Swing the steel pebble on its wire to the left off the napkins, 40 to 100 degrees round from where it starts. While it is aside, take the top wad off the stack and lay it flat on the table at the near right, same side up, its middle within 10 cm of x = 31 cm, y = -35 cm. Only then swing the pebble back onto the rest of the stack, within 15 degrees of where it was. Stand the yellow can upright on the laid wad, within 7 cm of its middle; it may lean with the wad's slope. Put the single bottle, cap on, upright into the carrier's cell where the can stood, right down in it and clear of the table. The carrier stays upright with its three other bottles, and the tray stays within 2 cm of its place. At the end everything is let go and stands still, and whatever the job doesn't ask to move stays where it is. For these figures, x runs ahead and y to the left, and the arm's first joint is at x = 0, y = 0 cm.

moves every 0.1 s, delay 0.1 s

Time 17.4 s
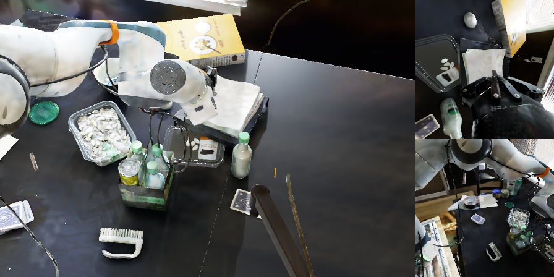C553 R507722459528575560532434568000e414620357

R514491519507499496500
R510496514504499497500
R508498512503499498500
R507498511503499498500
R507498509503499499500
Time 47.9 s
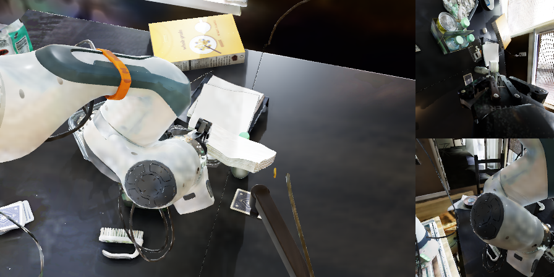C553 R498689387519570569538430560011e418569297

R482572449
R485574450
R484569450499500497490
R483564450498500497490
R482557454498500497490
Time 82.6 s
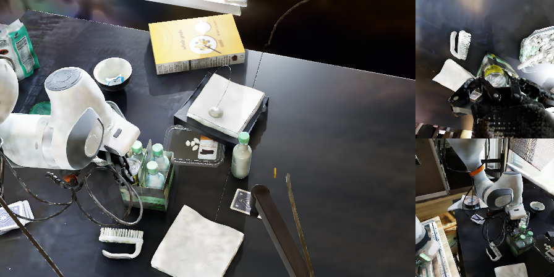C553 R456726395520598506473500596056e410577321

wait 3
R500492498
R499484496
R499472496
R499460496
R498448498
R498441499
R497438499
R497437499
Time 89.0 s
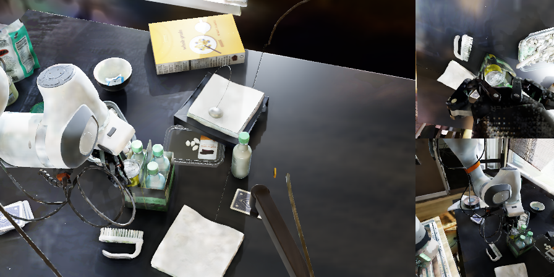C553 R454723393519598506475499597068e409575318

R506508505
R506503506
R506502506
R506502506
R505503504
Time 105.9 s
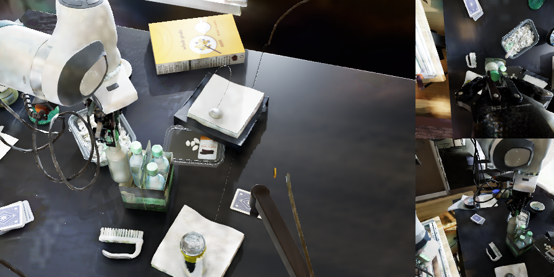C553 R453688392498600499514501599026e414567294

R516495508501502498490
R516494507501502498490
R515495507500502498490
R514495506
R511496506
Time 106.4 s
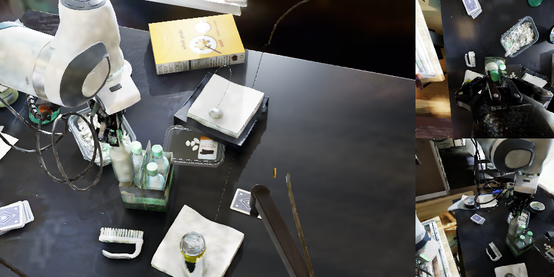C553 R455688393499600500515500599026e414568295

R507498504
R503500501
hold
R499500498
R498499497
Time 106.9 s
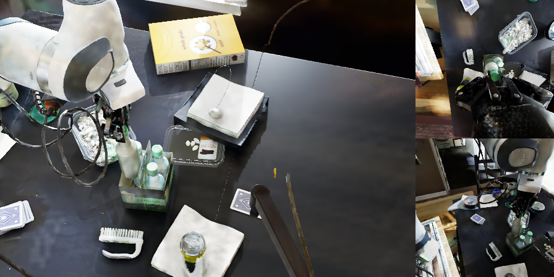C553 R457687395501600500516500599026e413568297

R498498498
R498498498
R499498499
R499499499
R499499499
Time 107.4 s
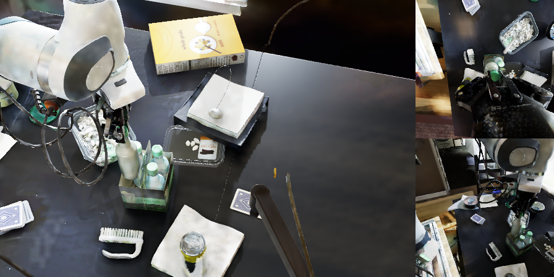C553 R457687394500600499516501599026e413568297

R498499499
R498499499
R498503499
R498507499
R498513499
R499518499
R500524500
R502528502
R504535503
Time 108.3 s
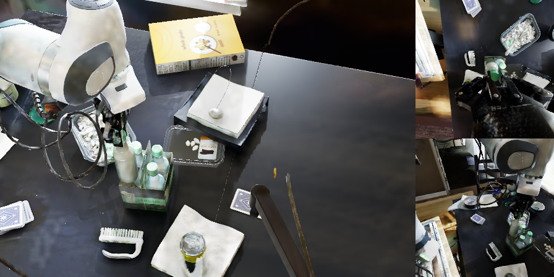C553 R456691394498600499516502599026e412568300

R505540503
R506544503501500497490
R505545502501500497490
R505546502501500497490
R506545502501500497490
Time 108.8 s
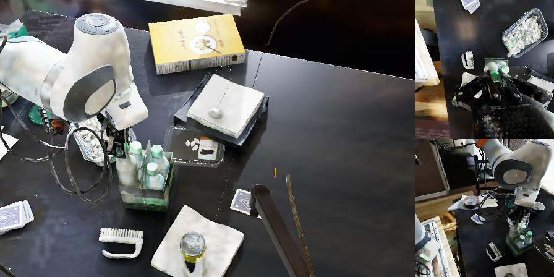C553 R456702394497600499516501599026e409571308

R506541501500500497490
R505537500500500497490
R505531500501500497490
R505526500501500497490
R505518500501500497490
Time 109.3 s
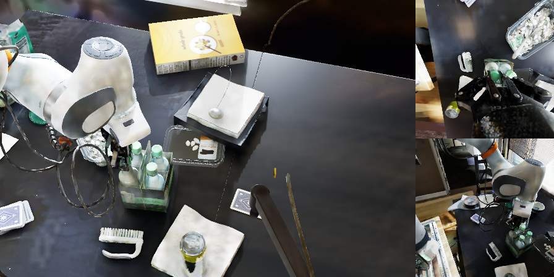C553 R455715394497600499516502599026e406575318

R505511500501500497490
R505506501501500497490
R505504501502500497490
R505504501502500497490
R505504501502500497490
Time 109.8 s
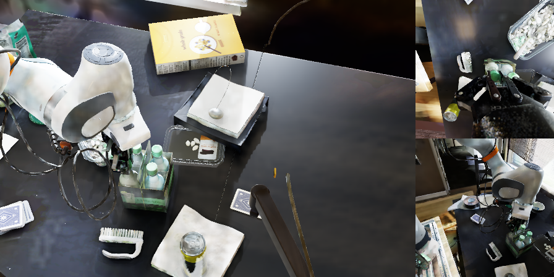C553 R455717394498600499516502599026e406576321

R504504499
R503504498
R502503498
hold
hold
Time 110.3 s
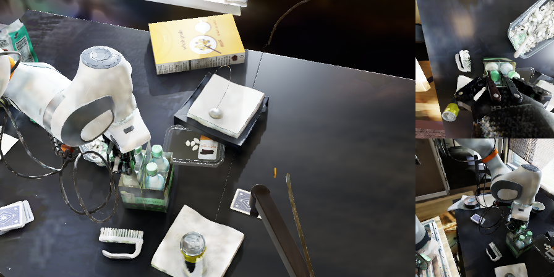C553 R457719394500600500516500599026e406576321

hold
hold
R499499501500500501516
R499499501500500501516
R500499501500500501516
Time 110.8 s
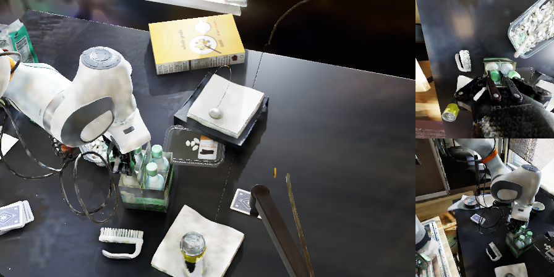C553 R457719394500600500516500599032e406576321

R500499500500500500509
hold
hold
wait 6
R499487500
R499475500
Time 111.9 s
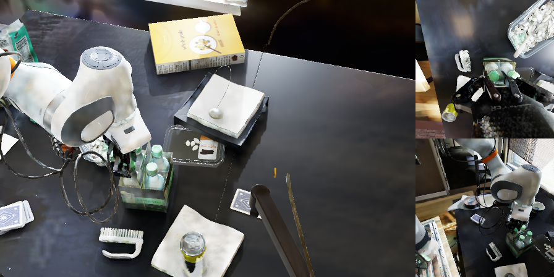C553 R457718394500600501516499599042e406575319

R495463498
R490455494
R475447488498502502500
R463443482498502502500
R454441478499502502500
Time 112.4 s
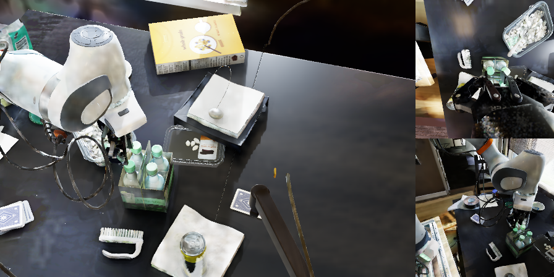C553 R455705395502600500514499599042e408572310

R449441474500502503500
R461459477500503503500
R475477481500502503500
R487493486
R493502489
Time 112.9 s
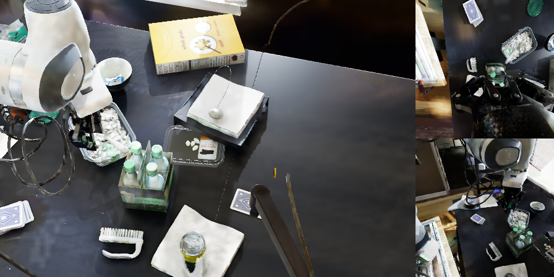C553 R442687391499600502514498599042e416567288

R497505491498502499500
R498505492497502498500
R498503494
R498501497
hold
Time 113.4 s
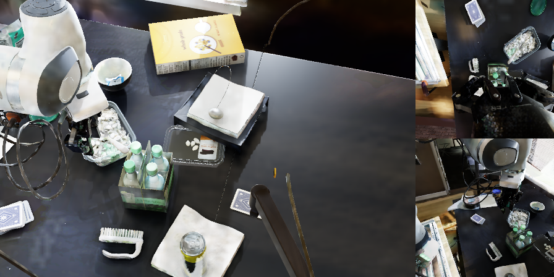C553 R441689389500600500516500599042e417567286

hold
hold
hold
hold
hold
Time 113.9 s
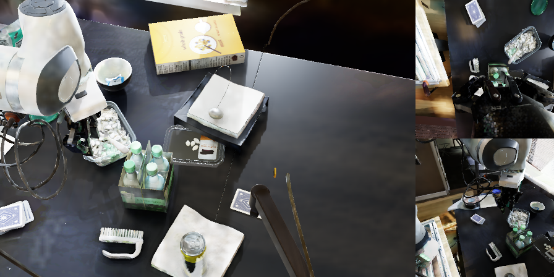C553 R441688389500600499516501599042e417567286

hold
hold
hold
hold
hold
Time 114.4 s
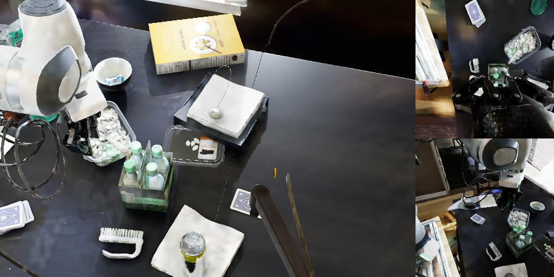C553 R441688389500600500516500599042e417567286

hold
hold
hold
hold
hold
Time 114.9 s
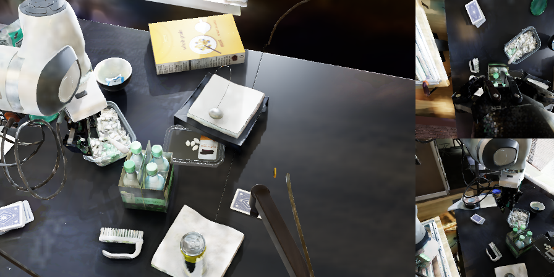C553 R441688389500600500516500599042e417567286

hold
hold
hold
hold
hold
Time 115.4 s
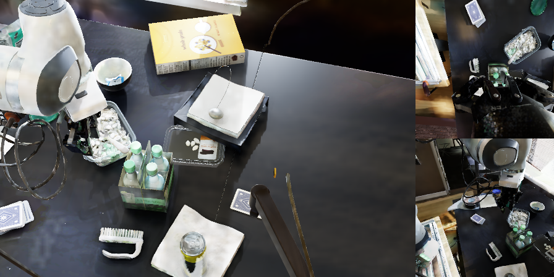C553 R441688389500600500516500599042e417567286

done
